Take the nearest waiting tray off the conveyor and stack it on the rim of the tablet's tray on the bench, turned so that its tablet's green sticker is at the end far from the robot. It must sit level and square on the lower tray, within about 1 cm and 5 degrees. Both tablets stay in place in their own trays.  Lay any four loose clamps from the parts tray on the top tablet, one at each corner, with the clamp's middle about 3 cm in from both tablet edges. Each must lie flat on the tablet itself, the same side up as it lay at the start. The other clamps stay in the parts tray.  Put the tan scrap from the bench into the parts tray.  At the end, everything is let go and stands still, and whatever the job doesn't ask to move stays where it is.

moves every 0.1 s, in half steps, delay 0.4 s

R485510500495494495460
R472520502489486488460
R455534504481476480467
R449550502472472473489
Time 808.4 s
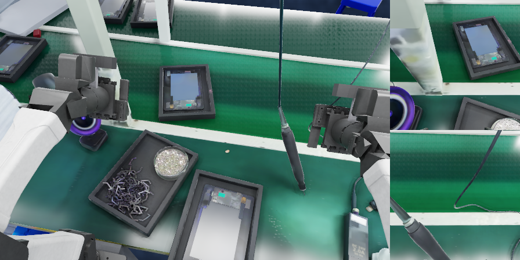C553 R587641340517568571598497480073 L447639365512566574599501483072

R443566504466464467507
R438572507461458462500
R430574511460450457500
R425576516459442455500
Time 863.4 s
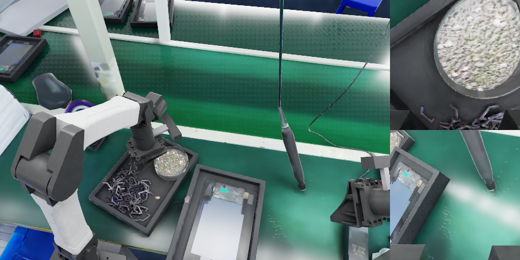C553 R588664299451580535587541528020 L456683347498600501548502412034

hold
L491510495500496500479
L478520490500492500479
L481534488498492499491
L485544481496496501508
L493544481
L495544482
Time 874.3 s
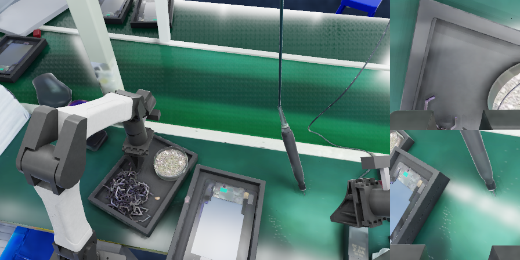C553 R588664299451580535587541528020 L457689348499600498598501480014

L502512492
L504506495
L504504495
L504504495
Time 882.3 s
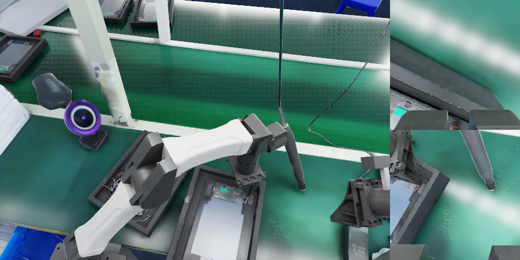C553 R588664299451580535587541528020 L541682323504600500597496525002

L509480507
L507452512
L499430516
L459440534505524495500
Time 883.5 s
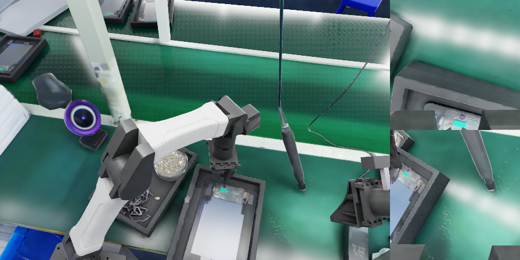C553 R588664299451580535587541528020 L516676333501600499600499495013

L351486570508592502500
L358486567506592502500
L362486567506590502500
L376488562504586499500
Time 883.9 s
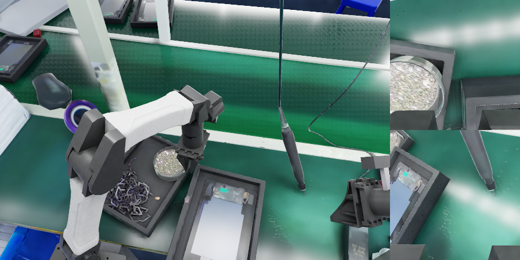C553 R588664299451580535587541528020 L491676341500600499591500458013

L388488557504580499500
L406494552504570499500
L420500546504562499500
L442510535507548498500
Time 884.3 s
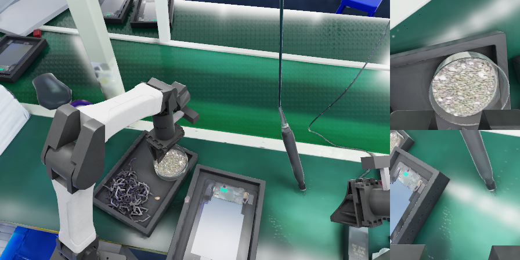C553 R588664299451580535587541528020 L468677351498600498568500426013

L459516528507536498500
L479506517504524499500
L488492511504514499500
L495488511507508498500
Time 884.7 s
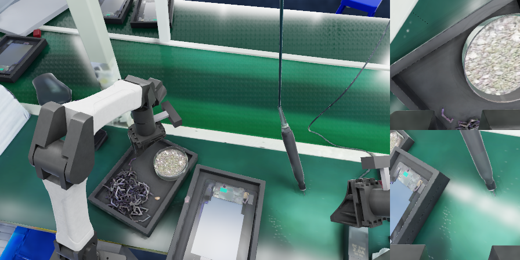C553 R588664299451580535587541528020 L454680357498600497544499410013

L495488511507504498500
L495488509507502498500
L495486509507502498500
L496486507
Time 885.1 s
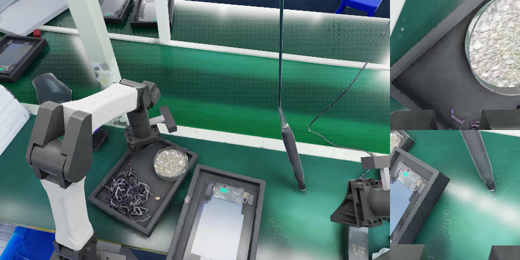C553 R588664299451580535587541528020 L452683358498600497536498407013

L498488506
L499494504
hold
hold
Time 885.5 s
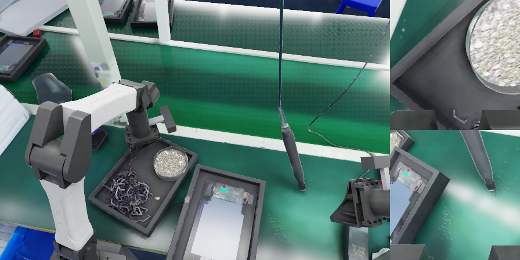C553 R588664299451580535587541528020 L451682359499600499534500406013

hold
L496512499
L494522500
L493532496
L495538496
L497538495
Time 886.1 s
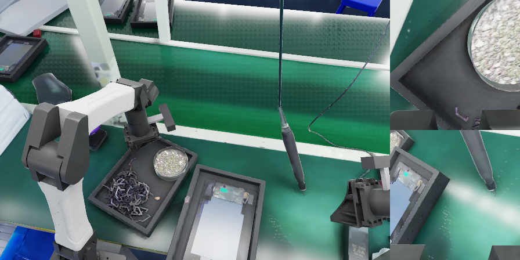C553 R588664299451580535587541528020 L451682359499600501534501406013

L497538495495500503500
L498538493493500502500
L498538493493500504500
L497538489491500504500
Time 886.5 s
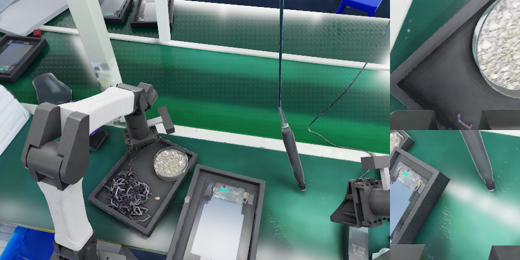C553 R588664299451580535587541528020 L450686360500600503534503406013

L496540486491500504500
L496536486491500504500
L498530487491500504500
L498526491491500504500
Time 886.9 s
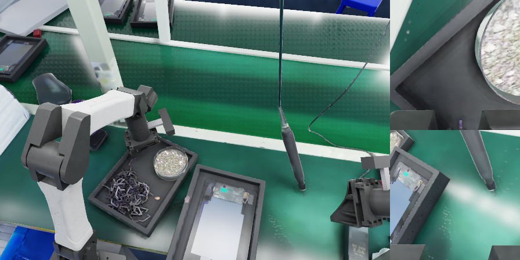C553 R588664299451580535587541528020 L451688360501600505534504406013

L498524491491500504500
L498524491491500504500
L498524491491500504500
L498520493493500502500
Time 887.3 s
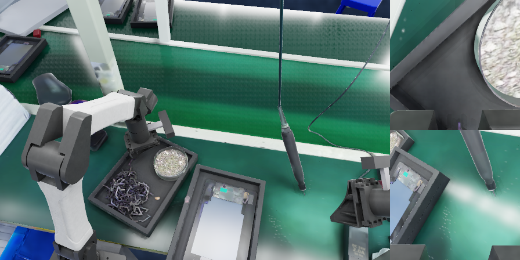C553 R588664299451580535587541528020 L450689360500600504534504406013

L499510496
L501504498
L501504498
L501504498
L501504498
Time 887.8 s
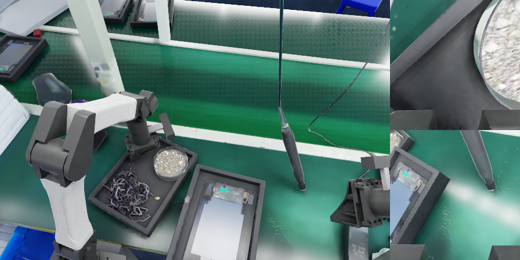C553 R588664299451580535587541528020 L450692359499600501534501406013

L501504498
L501504498
L501504498
L501504498
L501504498
L501504498
L500502500498500501487
L500502500498500501487
L499502504
hold
L499494502
L499484502
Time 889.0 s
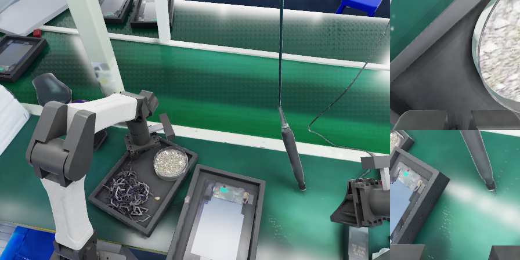C553 R588664299451580535587541528020 L450692358499600500534501406001

L499470502
L500456506
L502436513507500498499
L507420527514500496499
L508430529516500496499
L509444527516500494499
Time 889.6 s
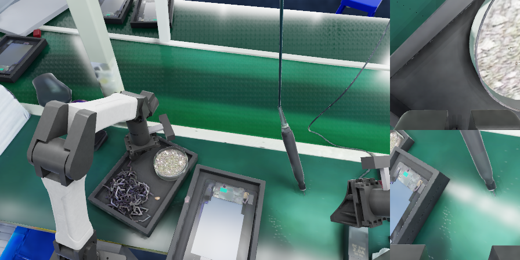C553 R588664299451580535587541528020 L449691356497600495534496406001

L507452525516500494499
L506454523516500494499
L506456523516500494499
L506456523516500494499
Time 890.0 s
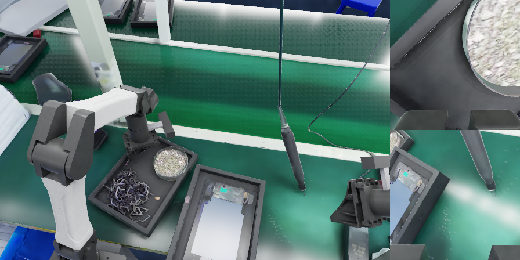C553 R588664299451580535587541528020 L449687356497600494534495406001

L505458520514500496499
L504468514511500497499
L502486507507500498499
hold
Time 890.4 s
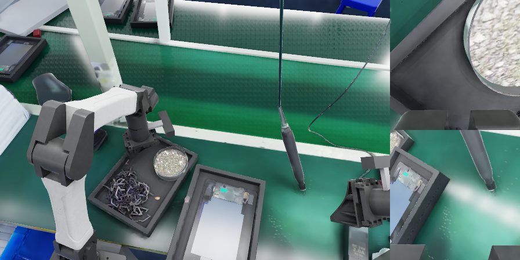C553 R588664299451580535587541528020 L450685357497600496534497406001

L497504495
L497504495
L497504495
L497504495
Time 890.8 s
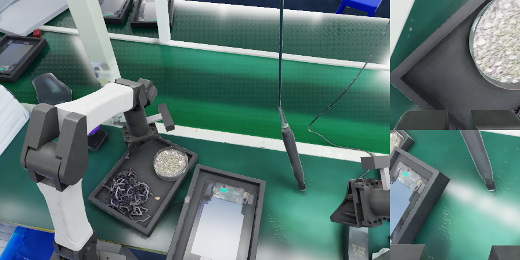C553 R588664299451580535587541528020 L450681359499600501534501406001

L497504495
L497504495
L497504495
L497504495
L497504495
L499504498
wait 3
L517480492
L535460485500502500499
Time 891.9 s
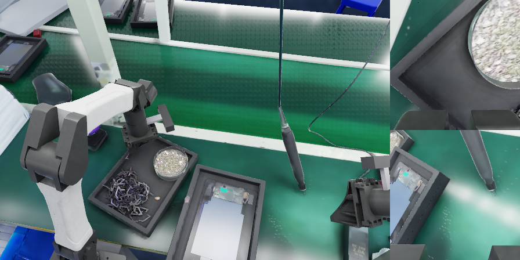C553 R588664299451580535587541528020 L450681359499600500534501406001

L579458471
L625460471509502496499
L650468462510498495499
L653474452506492493499
L650480449504488495499
L650490447501488496499
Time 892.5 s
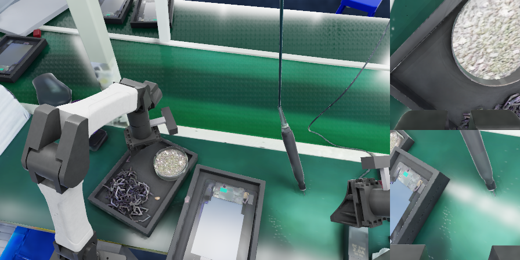C553 R588664299451580535587541528020 L458678353497600498530499405001

L651502444499488498499
L651506439496488499499
L643506443498486499499
L636504447499488498499
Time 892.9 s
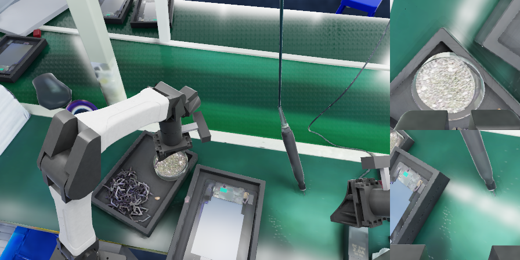C553 R588664299451580535587541528020 L484673343499600502527502404001

L617516454498488499499
L603528459498488499499
L573546471498490501499
L550558479498490501499
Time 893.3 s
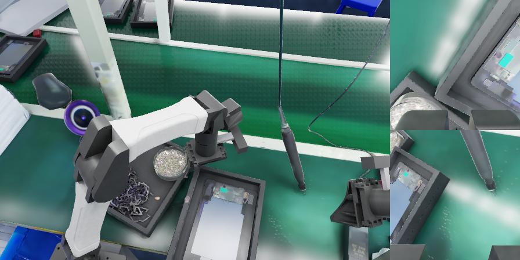C553 R588664299451580535587541528020 L503672335499600501527502404001

L529554487498492501499
L521548492498494501499
L508546486495496505499
L508546486494496507499
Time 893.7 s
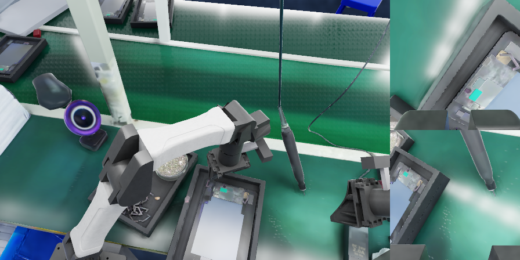C553 R588664299451580535587541528020 L515675330499600501529502404001

L508542486494498507499
L508536486495498505499
L508534486495498505499
L506532485495498505499
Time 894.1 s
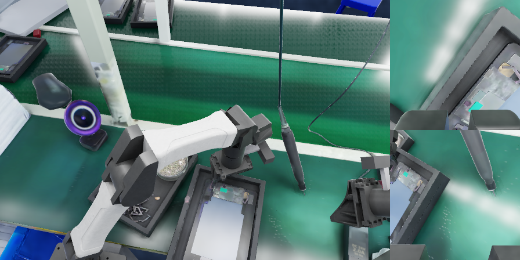C553 R588664299451580535587541528020 L516678331501600502530502405001

L508530486495498505499
L508530486495498505499
L508526488496498505499
L507518491
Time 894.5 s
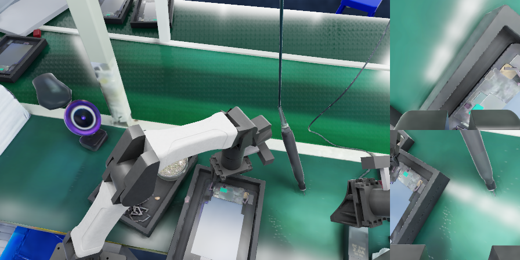C553 R588664299451580535587541528020 L516679331501600502530502405001

L505506495
hold
hold
hold
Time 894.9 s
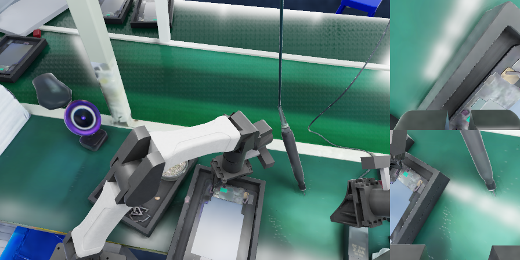C553 R588664299451580535587541528020 L517683329497600501531501405001

hold
hold
hold
hold
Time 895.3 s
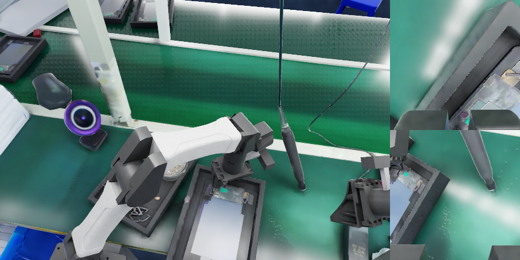C553 R588664299451580535587541528020 L517683329497600501532502405001

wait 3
L504500501501500498514
L504500501501500498512
L504496501499500498510
L504494499
L504488501
L500482500
L492452498
L486426498500498500500
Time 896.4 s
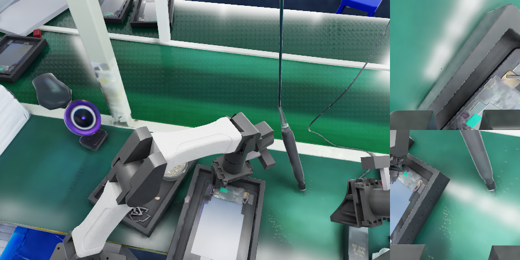C553 R588664299451580535587541528020 L518683330498600501532502405013

L444436484501490498500
L405458469504482495500
L359472449501476498500
L348472444501472496500
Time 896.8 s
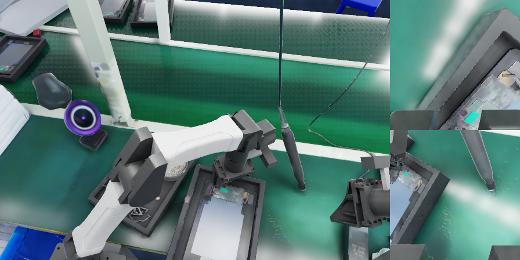C553 R588664299451580535587541528020 L517678329496600500532501405013

L350476451504470495500
L354486450504470495500
L368494454501472496500
L377498456501474496500
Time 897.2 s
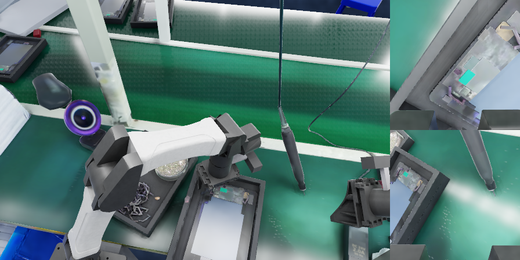C553 R588664299451580535587541528020 L500676321496600499539501408013

L398508464503478497500
L410514466503480497500
L432524474501486498500
L449532483501488498500
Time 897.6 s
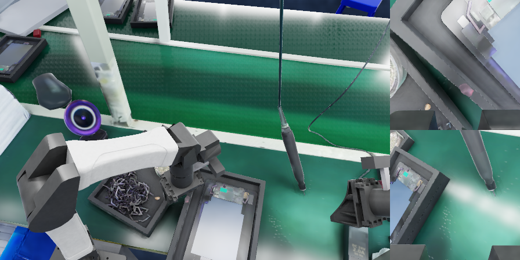C553 R588664299451580535587541528020 L479676313496600499551501414013

L467522491501492498500
L474508490
L481498494
L483496495
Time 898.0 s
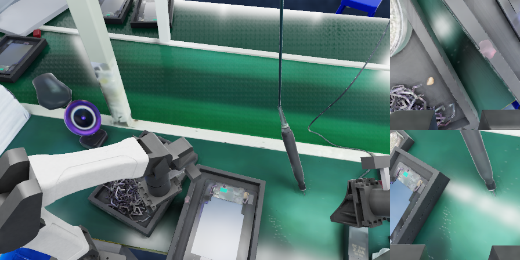C553 R588664299451580535587541528020 L469680309497600500557501418013

L483498495
L483498495
L487498496
L492498498
L494500498
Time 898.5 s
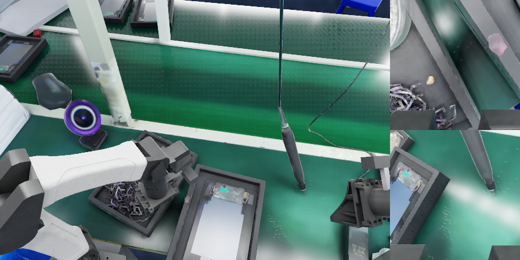C553 R588664299451580535587541528020 L467681308497600500559501419013

hold
hold
hold
hold
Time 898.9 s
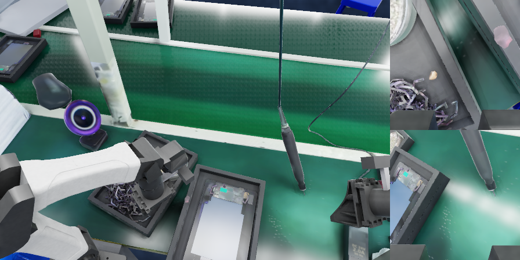C553 R588664299451580535587541528020 L466681308498600500560501420013

L503510497500498500500
L504522495500494500500
L504532495
L504538495
L502538494
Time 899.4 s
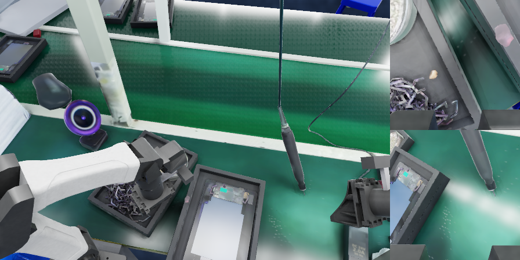C553 R588664299451580535587541528020 L466682308498600500560501420013

L502536494
L500534494496500505500
L499530496496500505500
L496528493496500505500
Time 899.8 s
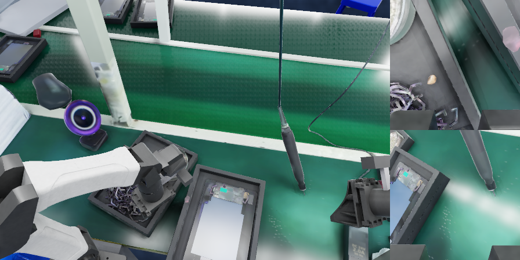C553 R588664299451580535587541528020 L467686308500600502562501421013

L494526492
L496520493
L497514495
L501510496
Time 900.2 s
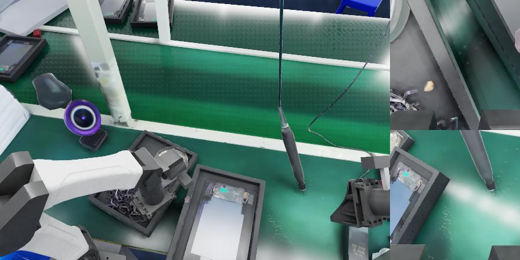C553 R588664299451580535587541528020 L466690308500600501562501421013

L501510496
L501510496
L499510496
L499506498
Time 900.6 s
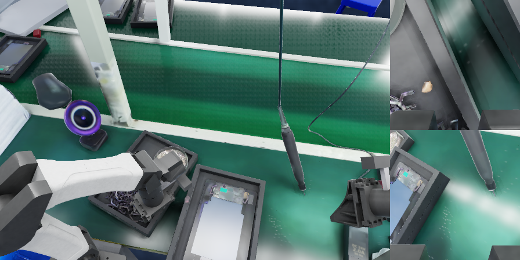C553 R588664299451580535587541528020 L466692308500600501562501421013

L499506498
L499506498
L499506498
L499506498
L499506498
L499506498
L499506498
L499506498
L499506498
L498504499499498504487
L498502501499498504487
hold
L498500501
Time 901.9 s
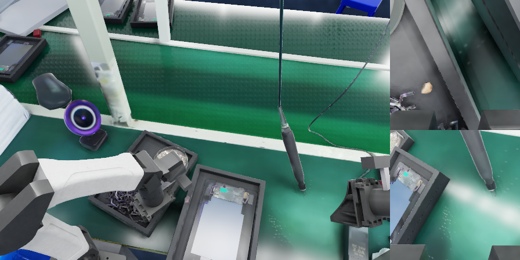C553 R588664299451580535587541528020 L466692308499600501562501422013

L498492501
L498482501
L501468504
L506454508
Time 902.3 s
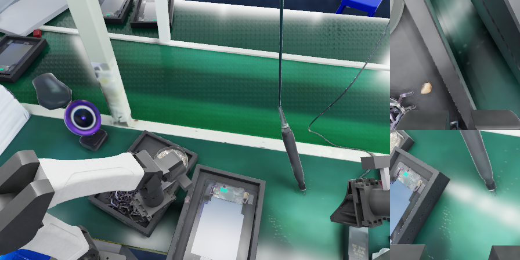C553 R588664299451580535587541528020 L466692307499600500562501422001

L516440517506500493499
L516430517506500493499
L516444517509500492499
L520462518509500490499
L516474515509500490499
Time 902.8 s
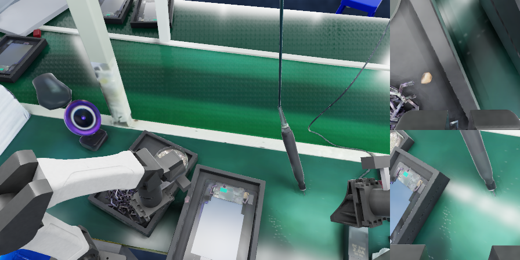C553 R588664299451580535587541528020 L464688306495600497562501422001

L515478513509500492499
L515478513509500492499
L513478512509500492499
L511480512506500493499
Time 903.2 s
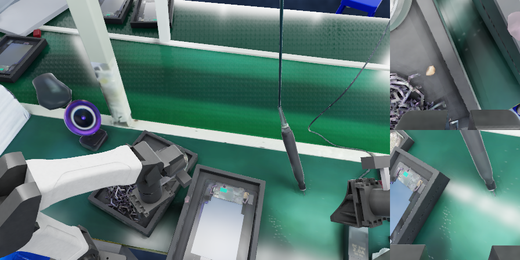C553 R588664299451580535587541528020 L464684306495600497562501422001

L508488509
L503496505
hold
hold
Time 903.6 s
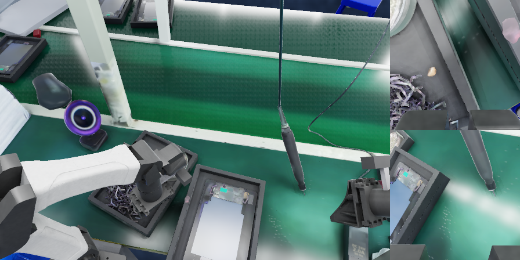C553 R588664299451580535587541528020 L466682307498600500563501422001

hold
L513480489
L526460481500504500499
L565462460
L596474442
L609488425
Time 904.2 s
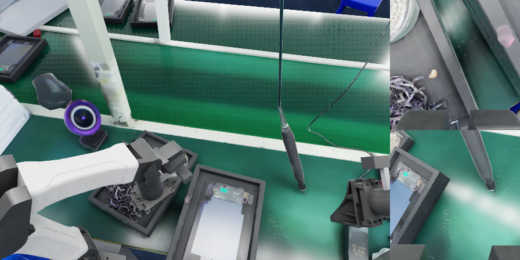C553 R588664299451580535587541528020 L466680307498600499563501422001

L609498419496490505499
L602502421496488505499
L596502428499488504499
L580514440499488504499
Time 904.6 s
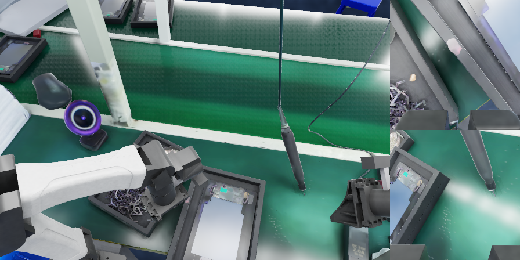C553 R588664299451580535587541528020 L480673299502600501557500418001

L569526447498490506499
L543544465498492508499
L527554477498494506499
L512550489499494504499
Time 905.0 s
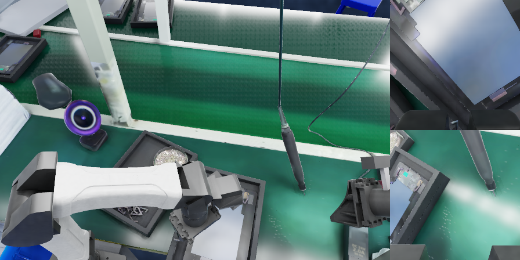C553 R588664299451580535587541528020 L498672286501600500558500418001

L498546493500496506499
L487546494499498510499
L481548493498500514499
L481542493498500514499
